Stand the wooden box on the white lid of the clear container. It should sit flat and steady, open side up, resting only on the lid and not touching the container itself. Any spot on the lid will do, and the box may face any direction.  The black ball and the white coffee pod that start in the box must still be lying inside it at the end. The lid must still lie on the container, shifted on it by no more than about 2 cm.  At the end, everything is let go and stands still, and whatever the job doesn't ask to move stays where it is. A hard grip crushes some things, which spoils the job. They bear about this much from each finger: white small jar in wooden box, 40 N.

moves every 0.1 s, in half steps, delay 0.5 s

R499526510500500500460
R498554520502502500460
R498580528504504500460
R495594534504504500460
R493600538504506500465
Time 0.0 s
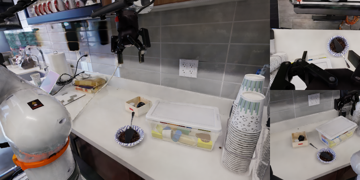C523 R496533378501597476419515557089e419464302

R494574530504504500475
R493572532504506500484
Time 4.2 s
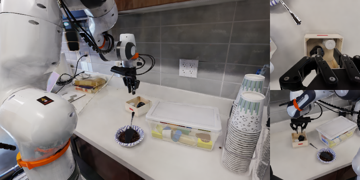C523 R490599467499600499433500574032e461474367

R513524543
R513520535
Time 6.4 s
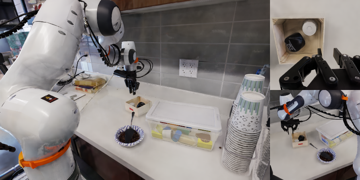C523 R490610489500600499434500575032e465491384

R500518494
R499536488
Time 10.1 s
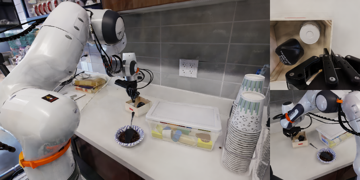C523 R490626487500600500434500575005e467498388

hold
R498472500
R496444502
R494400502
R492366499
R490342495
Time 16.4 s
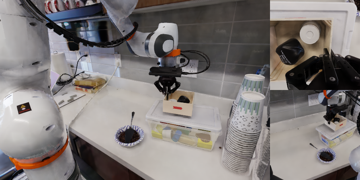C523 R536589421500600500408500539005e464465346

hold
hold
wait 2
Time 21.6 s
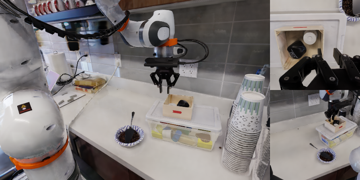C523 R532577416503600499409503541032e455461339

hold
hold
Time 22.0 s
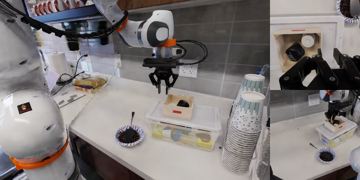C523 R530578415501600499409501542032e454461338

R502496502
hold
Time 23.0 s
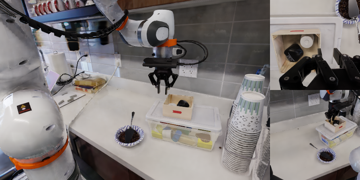C523 R530578415500600500409500541032e454461338

hold
hold
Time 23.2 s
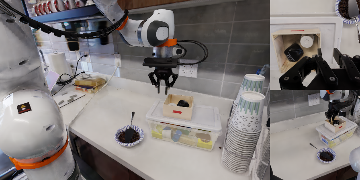C523 R530577415500600500409500541032e454461338

hold
hold
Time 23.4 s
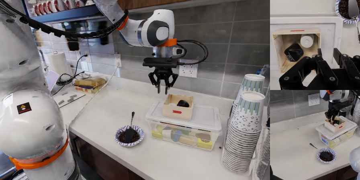C523 R530577415500600500409500541032e454461338

hold
hold
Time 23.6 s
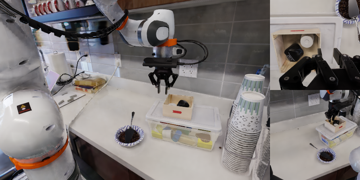C523 R530577415500600500409500541032e454461338

done
